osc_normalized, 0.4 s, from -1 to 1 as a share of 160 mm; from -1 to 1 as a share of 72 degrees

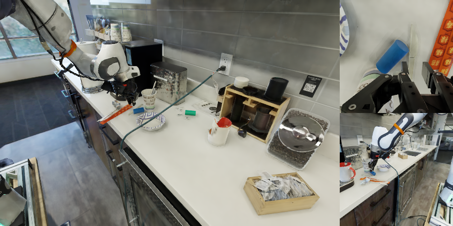R 609 202 64, 24 9 -97, -39 92 -1, 26. Camera 248 -580 519, 54 66 -53, 78 -63 2

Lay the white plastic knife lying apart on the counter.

[0.006, 0.007, 0.002, 0.000, -0.001, 0.004, 0.41]
